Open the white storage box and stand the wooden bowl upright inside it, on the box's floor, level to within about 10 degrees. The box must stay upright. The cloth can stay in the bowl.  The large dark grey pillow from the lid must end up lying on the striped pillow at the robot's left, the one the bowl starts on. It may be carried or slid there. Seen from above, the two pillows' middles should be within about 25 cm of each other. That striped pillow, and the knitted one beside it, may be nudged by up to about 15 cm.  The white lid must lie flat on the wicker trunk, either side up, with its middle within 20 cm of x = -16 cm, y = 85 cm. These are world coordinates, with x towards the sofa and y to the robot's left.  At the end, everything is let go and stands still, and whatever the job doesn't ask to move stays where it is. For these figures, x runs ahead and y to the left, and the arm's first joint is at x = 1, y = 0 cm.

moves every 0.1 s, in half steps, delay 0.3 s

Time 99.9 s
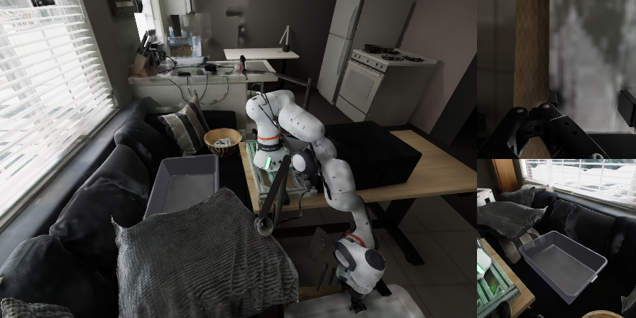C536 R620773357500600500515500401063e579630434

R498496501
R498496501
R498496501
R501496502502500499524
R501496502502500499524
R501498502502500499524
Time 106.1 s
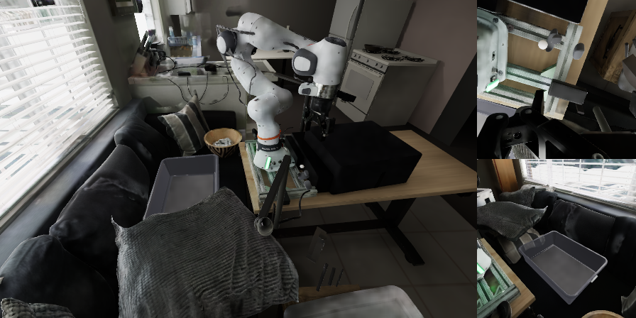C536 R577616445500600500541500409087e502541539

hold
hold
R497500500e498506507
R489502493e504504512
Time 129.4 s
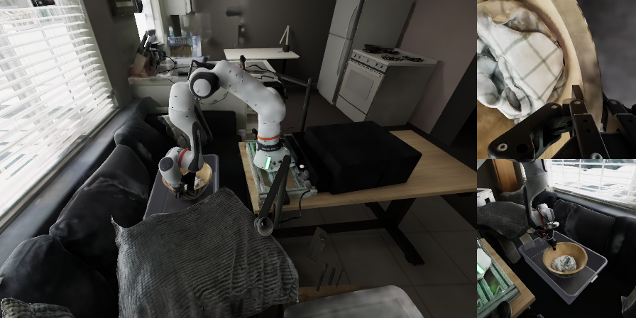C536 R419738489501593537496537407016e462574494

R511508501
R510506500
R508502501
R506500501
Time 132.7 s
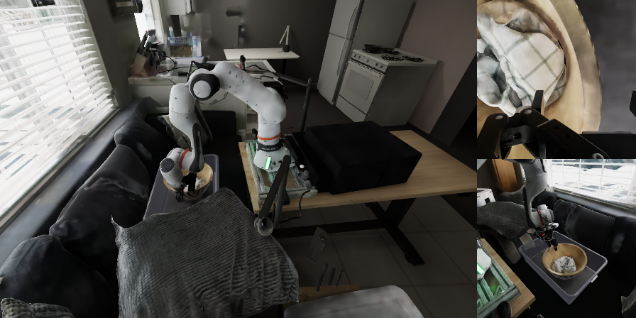C536 R420739489502592538497538408087e462575492

R504380464
R517352474
R533336487
R545332503
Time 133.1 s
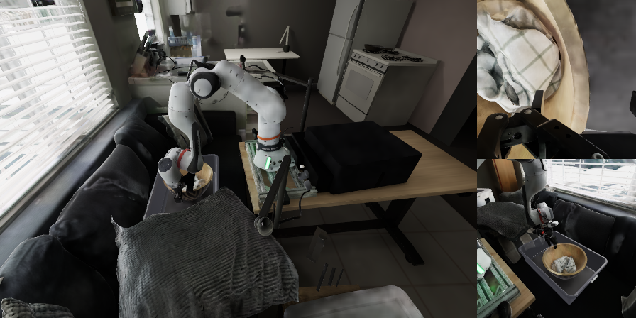C536 R419735486502593537497537407087e463572492

R557332514
R560334519
R563336519
R552378518
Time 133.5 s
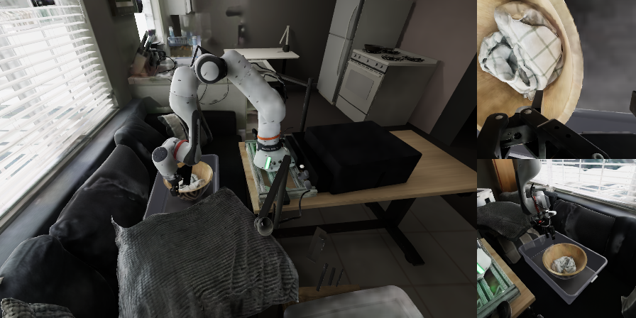C536 R419716481502593537497537407087e471558493

R541418516
R532456515
R527480512
R520490510
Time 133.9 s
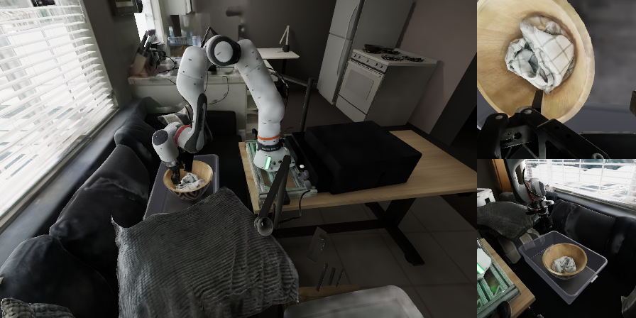C536 R424695482502593538497538407087e483543495

R515490506
R508488504
R504488502
R500490500
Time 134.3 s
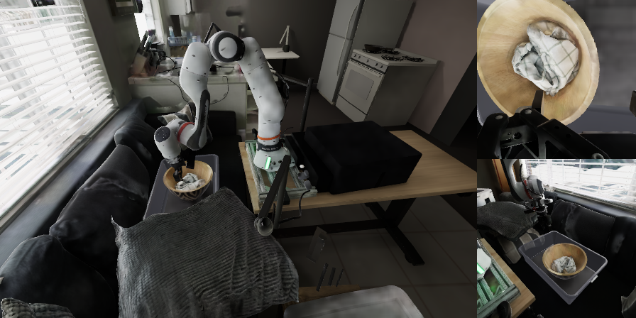C536 R426694483502592538498538408087e486540495

R500496497
hold
R499504496
R498506497
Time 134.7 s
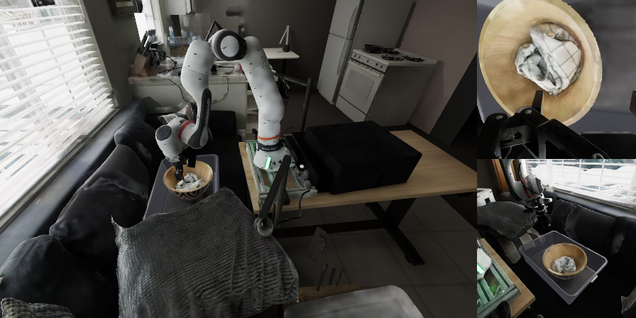C536 R427692484502592539498539408087e488539495

R498504497
R498504497
R499504498
R497504500
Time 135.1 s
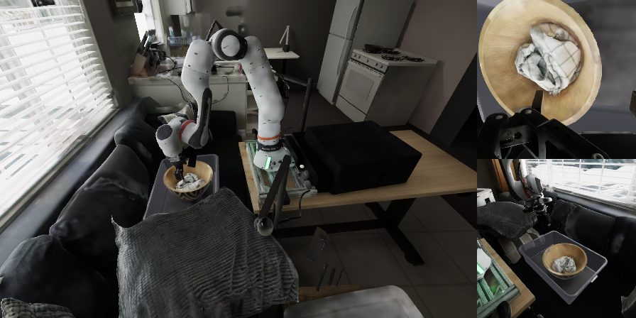C536 R427692484501592538498538408087e488538495

R498504501
R498504501
R498504501
R499504498
R499504498
R499504498
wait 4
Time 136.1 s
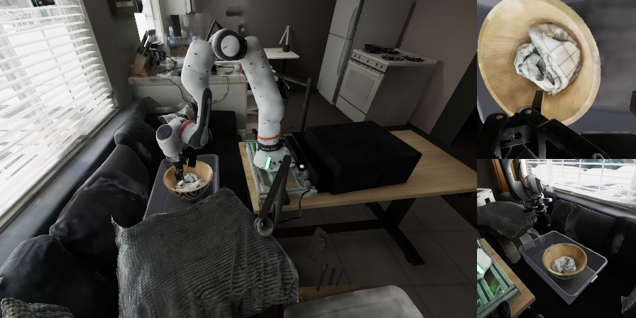C536 R427692484502592538497538408087e488538495

R496500498
hold
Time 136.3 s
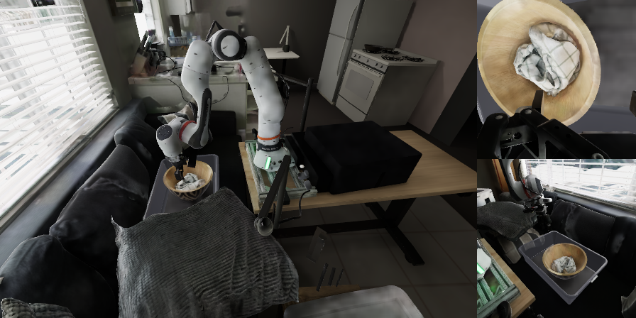C536 R427692484502593538497538408087e488539495

done
